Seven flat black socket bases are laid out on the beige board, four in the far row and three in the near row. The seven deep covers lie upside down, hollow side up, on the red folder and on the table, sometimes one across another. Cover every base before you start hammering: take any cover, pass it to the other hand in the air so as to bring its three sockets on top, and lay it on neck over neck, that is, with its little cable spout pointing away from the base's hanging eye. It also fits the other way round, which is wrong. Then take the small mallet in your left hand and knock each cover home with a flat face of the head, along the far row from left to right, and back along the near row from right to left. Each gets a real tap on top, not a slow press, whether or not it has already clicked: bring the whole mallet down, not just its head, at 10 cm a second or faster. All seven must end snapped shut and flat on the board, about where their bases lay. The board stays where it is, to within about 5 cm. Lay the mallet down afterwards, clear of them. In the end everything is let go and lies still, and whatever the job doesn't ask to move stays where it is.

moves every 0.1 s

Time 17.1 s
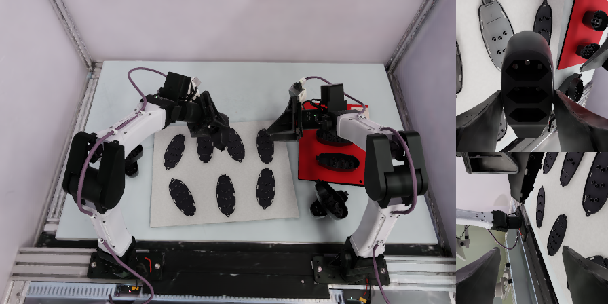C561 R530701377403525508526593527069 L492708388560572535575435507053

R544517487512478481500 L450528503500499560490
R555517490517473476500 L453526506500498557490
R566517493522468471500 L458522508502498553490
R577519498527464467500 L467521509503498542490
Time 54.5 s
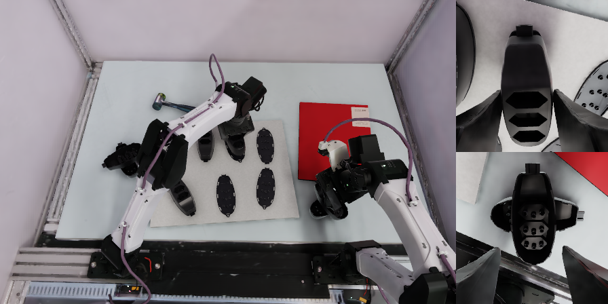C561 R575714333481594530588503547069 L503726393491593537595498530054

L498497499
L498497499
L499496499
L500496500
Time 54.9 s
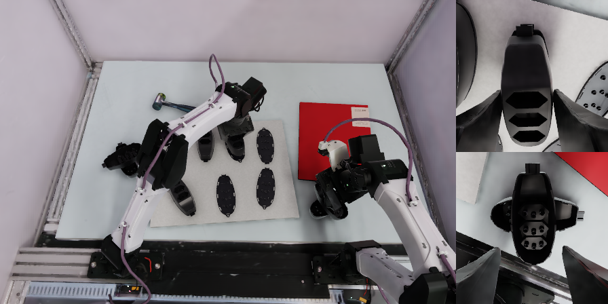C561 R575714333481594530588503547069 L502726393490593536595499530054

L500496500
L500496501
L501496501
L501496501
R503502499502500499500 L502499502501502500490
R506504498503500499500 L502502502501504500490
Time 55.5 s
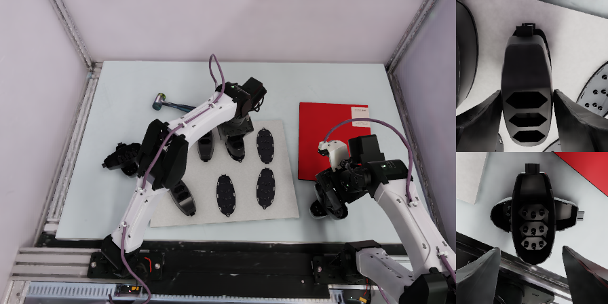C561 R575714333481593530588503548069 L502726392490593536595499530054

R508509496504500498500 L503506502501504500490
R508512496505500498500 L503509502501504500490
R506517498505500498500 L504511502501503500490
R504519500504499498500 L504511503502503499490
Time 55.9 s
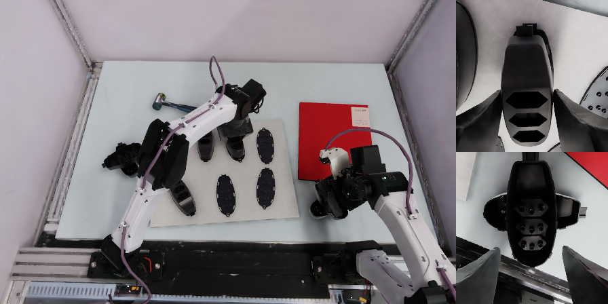C561 R576718330482593533588500548069 L502728392490593536596499529054

R503522502502499499500 L505513504502502499490
R501524502499499499500 L505516503
R500518502 L504514503
R499510502501499500500 L503516502
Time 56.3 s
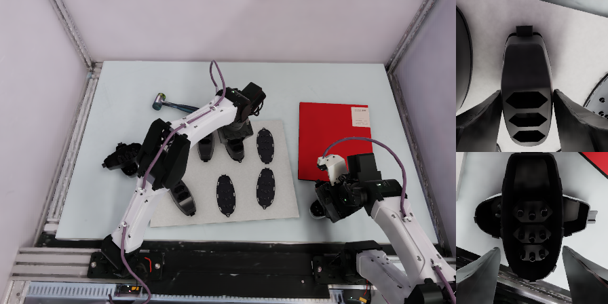C561 R577725329483593533587499549069 L502731392490593536596499529054

R499503503 L503513501
R500501503 L503509502
R500500503 L503508502
L503508502
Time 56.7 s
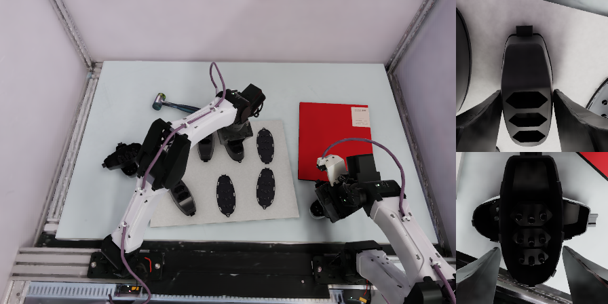C561 R577726330483593534587499549069 L502732392490593536596499529054

L503508502
L503508502
L503508502
L503508502
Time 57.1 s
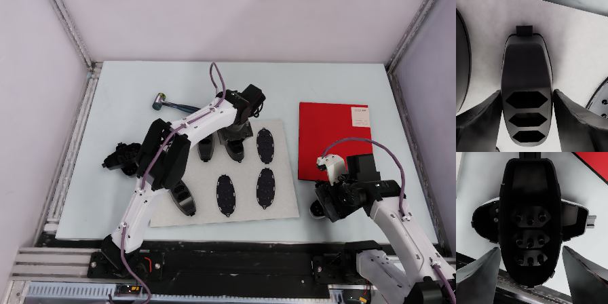C561 R577726330483592534587498549069 L502732392490592537596499529054

L503508502
L503508502
L503508502
L503508502
L502508501
R500500499500500500460 L501486500499500499535
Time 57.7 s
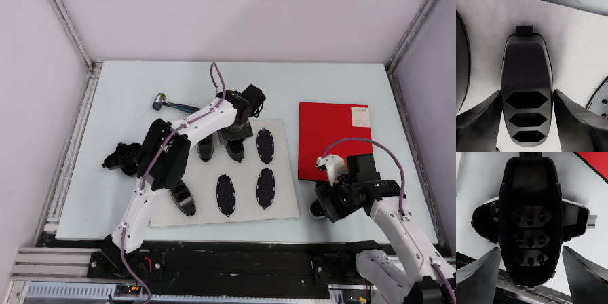C561 R577726330483593534587498549063 L502732392490592537596499528054

R499500499500500500460 L500464499499500499535
R500500499500500500460 L502466500500500499533
R500500499500500500460 L503472502501500498500
R500487497500501500460 L498480496498500500500
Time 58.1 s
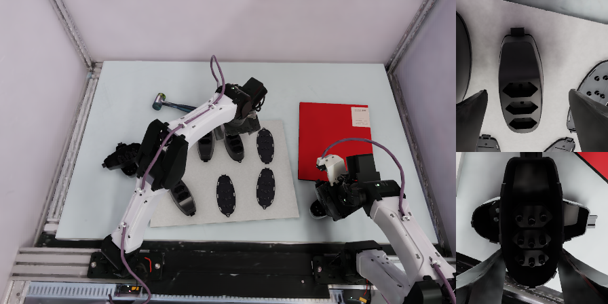C561 R577726330483593534587498549054 L503726394492592539596497528088

R500474494500500501460 L494479491495500502500
R495459493496501504490 L496464495496500497500
R489446495494502507490 L499452501498501491500
R478445506494504515490 L507458503501503481500
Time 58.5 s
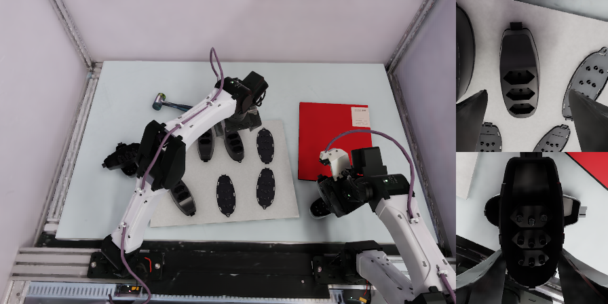C561 R576715331480592534587500549054 L505720393495592538596494527088

R470450511494505521490 L513464504504506473500
R458462524493507531490 L514460502508508463500
R449466536495509538490 L518450504512510454500
R440469543493511545490 L520440504514511446500
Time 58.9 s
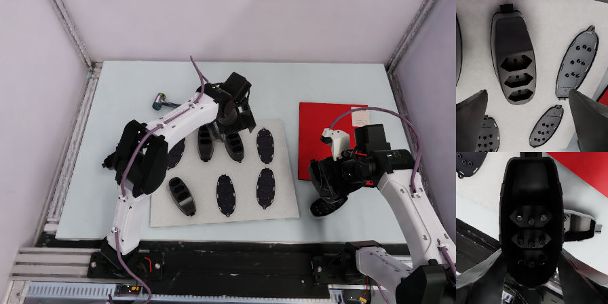C561 R566707337461588528587525543054 L504718389520591537592470524088

R435466549493512550490 L522434505515511440500
R430465549491512553490 L521433503516513438500
R428466547490511554490 L519433500516514438500
R430461548491511553490 L517432497517515438500
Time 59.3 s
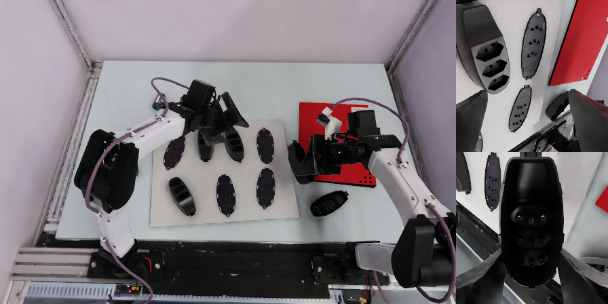C561 R549704350431567528572564526054 L505711388562567541567428517088

R433457548492510553490 L514429494518515439500
R440456544493509550490 L510436493516514443500
R447455542495508547490 L506444492515513447500
R453455539497508543490 L504449494513512456500
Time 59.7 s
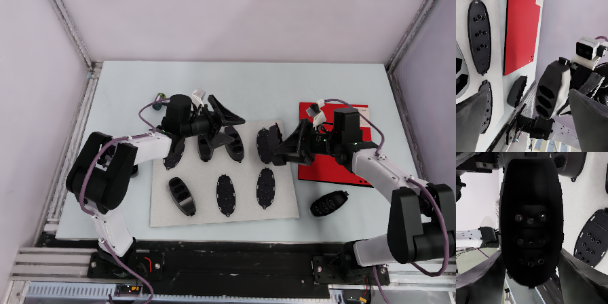C561 R533701362413537533542590510054 L508704386587527541526404508088

R457454537499509541490 L501462494511510463500
R460460532498507539490 L499473494507508474500
R462464528497506537490 L497475495507506482500
R470468524499505529490 L497475497507505489500
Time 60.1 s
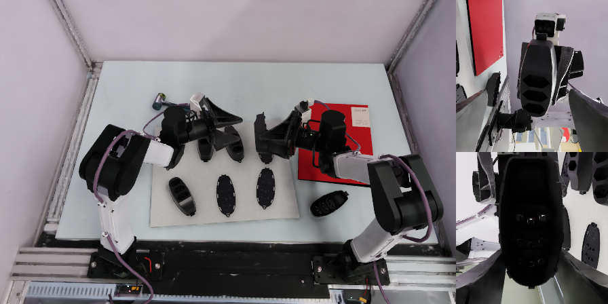C561 R521698370408514537515599500054 L509700384592505538503400504088

R477470521502504522490 L497479499506504493500
R488471514505503514490 L496488500503503496500
R495476509506502508490 L496492501502503497500
R498481507505501505490 L496494501501503498500
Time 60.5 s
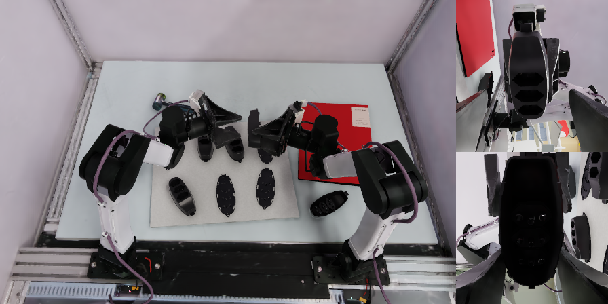C561 R517696372407504538503600497054 L508697384593500537499400501088

R498485506504501504490 L497496501
R498487506504501503490 L499498501
R498488505504501503490 L501498501
R495489507504502502490 L501498502
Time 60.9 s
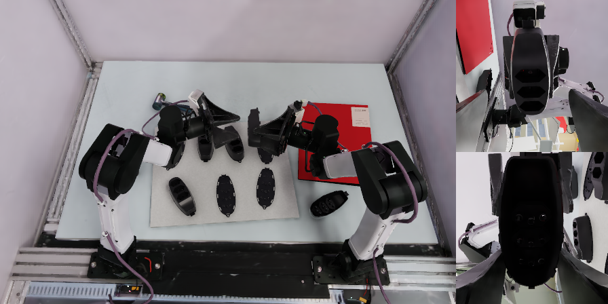C561 R517695372407503538502600498054 L508697384594499535498400502088

R492489508504502502490 L501497503
R485491508504502502490 L501497503
R479493509504503503490 L501498502
R474493509504502503490
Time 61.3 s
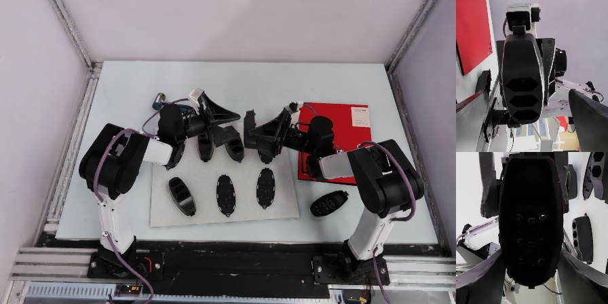C561 R513697372407504537503600496054 L508696384594498534498400501088

R473491510505502503490
R478488510505502503490
R483487509505502503490
R490486509505502503490
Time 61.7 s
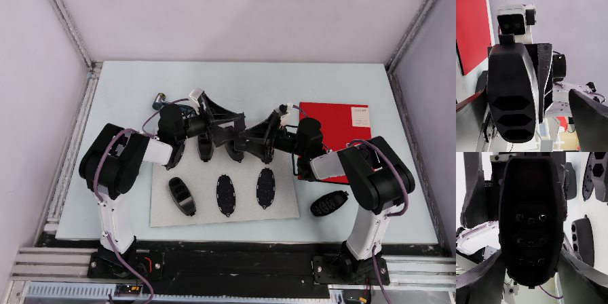C561 R507699371407505537504600496054 L508696384594498534498400501088

R494485509505502503490
R496484510505502503490
R496484510505502504490
R496484509505502504490
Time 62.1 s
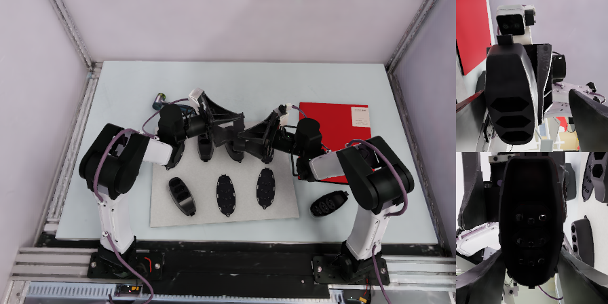C561 R507699372407505537503600496054 L508696384594498534498400501088

R496484509505502504490
R496485507505501503490
R497489504504501502490
R499495502
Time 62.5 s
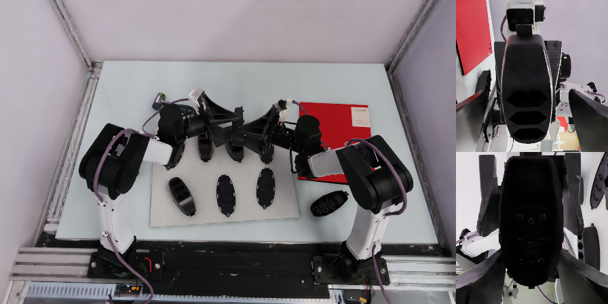C561 R506695374408501538501600500054 L508696384594498534498400501088

hold
hold
hold
hold
L500500500500500500460
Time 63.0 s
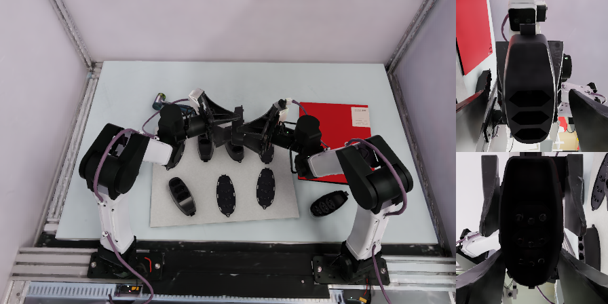C561 R506695374408500539501600501054 L508696384594499534498400501083

L500500500501500500460
L500499500501500500460
L500500500500500500460
L500500500500500500460
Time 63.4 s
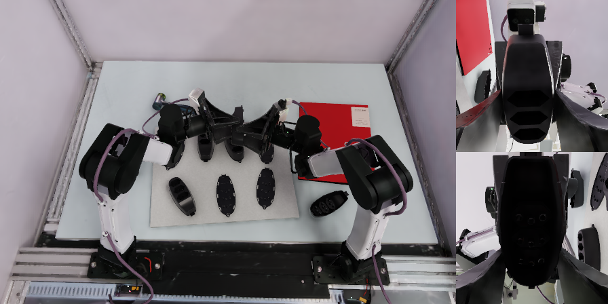C561 R506695374408500539501600500054 L508696384594498534498400501054

L500500500500500500460
hold
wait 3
R500501499499500500515
R500500499499500500515
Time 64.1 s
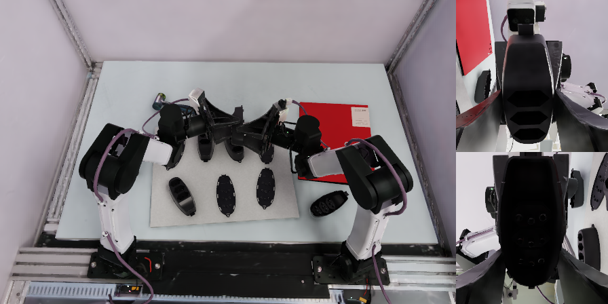C561 R506695374408500539501600500060 L508696384594498534498400501054

R500501499499500500515
hold
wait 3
R511502496499499499500 L495495498502500500490
R522503493499499498500 L490490496503501500490
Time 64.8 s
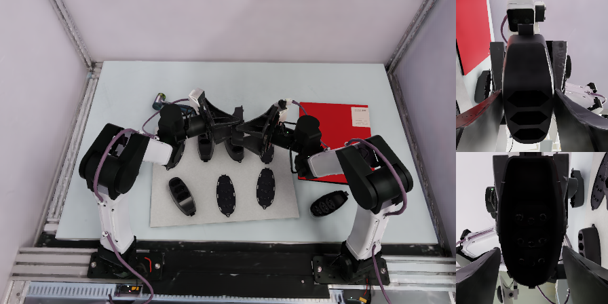C561 R506696374408501539501600499068 L508696384594499534498400501054

R534514489493501491500 L485503494501500507490
R543522487489504485500 L479515492498499513490
R551529480483510476500 L481525480495499525490
R556538472478514470500 L484533467493499534490
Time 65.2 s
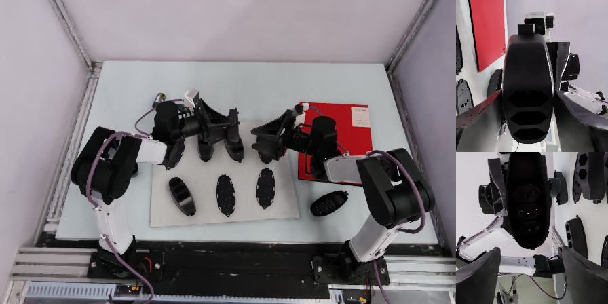C561 R519698371412515545512599490068 L503699384592511537511401504054

R558537466475517464500 L486530460494498543490
R559535464474519460500 L483528458496497549490
R561540458471521457500 L484532454495497554490
R566543453468522455500 L480532454494496556490
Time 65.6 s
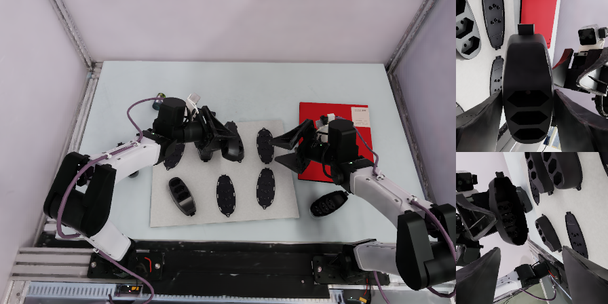C561 R533700362431547555536588470068 L501703374579547539549413505054

R568541450468523454500 L476534453493495557490
R568538447468522454500 L472535452493494558490
R569536448468524455500 L472535453492493558490
R570532448469525456500 L472534455492492557490
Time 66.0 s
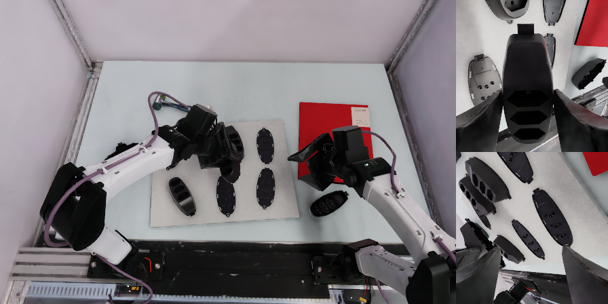C561 R549707351468580551554560441068 L500709360545581538585448508054

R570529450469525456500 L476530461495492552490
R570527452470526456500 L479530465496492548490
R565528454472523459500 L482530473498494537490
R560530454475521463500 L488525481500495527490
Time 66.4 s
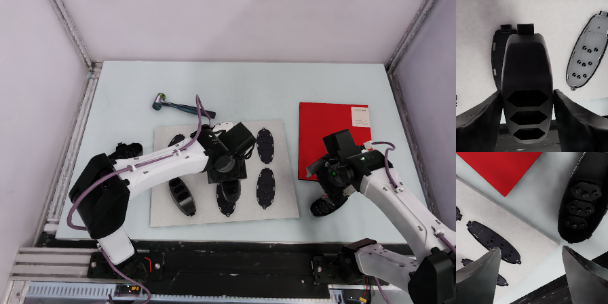C561 R564714340508595532555522419068 L500717350510593536599486508054

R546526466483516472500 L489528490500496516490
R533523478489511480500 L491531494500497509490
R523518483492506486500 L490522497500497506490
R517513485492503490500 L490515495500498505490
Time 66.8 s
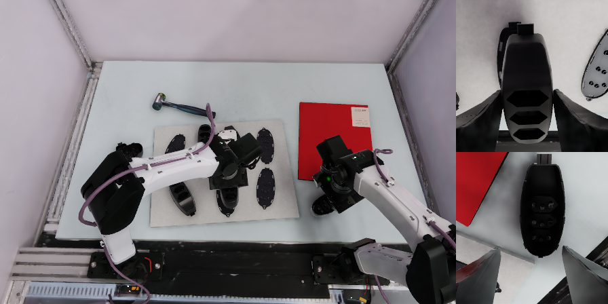C561 R571720336525594522548508413068 L499723349502593536599494509054

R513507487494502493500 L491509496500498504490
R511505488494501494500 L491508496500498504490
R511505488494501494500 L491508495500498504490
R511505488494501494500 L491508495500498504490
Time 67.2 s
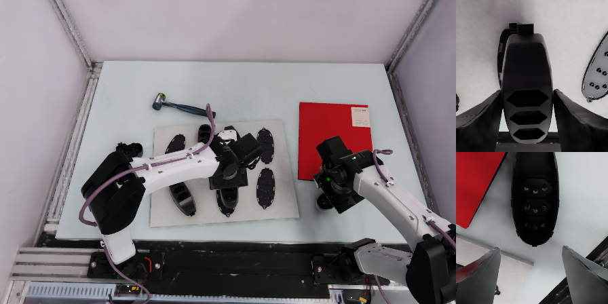C561 R572720336526594522548507413068 L499723349502593536599494510054

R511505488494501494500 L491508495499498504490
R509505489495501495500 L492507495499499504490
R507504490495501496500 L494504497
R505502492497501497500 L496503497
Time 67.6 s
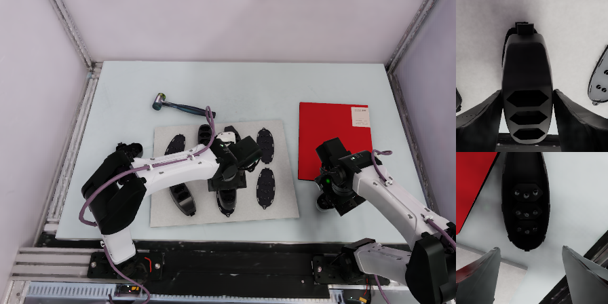C561 R573721334530594519548503412068 L497724348500593537599496511054

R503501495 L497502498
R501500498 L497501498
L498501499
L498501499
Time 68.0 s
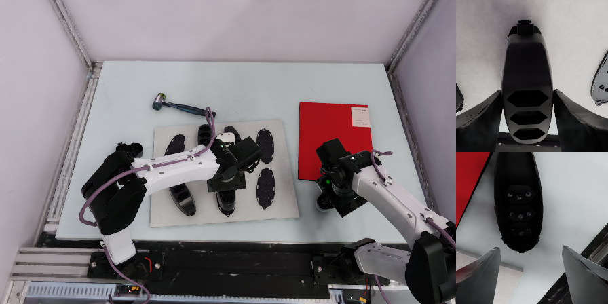C561 R574721333531593517547501412068 L497724348499593536599497511054

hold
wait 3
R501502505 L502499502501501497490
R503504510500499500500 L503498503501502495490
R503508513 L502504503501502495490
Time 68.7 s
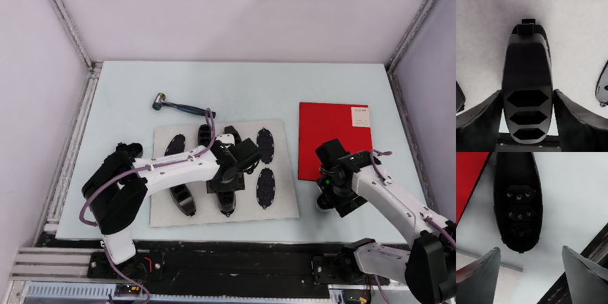C561 R575722333532593516547499412068 L496726347498593536599499511054

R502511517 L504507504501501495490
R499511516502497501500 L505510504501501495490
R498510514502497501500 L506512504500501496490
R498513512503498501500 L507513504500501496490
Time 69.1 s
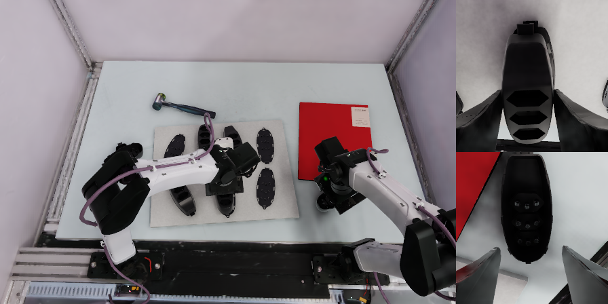C561 R575725336532593516548499412068 L495729347498593536599498510054

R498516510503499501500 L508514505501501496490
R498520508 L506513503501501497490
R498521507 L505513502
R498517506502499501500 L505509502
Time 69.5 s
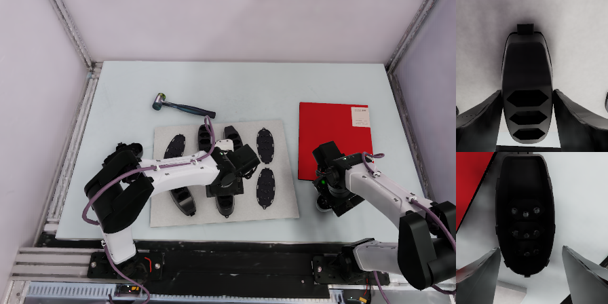C561 R575731335532593516548498412068 L495732347498593536599498510054

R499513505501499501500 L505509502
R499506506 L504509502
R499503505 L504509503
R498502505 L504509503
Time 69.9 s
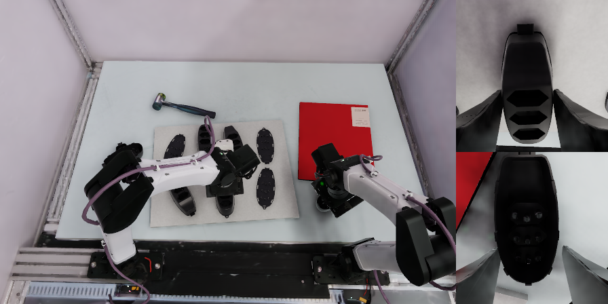C561 R575733336532593516548499412068 L495732347499593536599498510054

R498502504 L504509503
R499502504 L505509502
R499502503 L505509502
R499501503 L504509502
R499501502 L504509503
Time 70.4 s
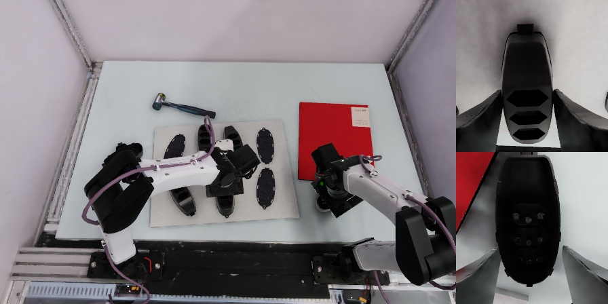C561 R575733336532593517548499412068 L495732347499593536599498510054

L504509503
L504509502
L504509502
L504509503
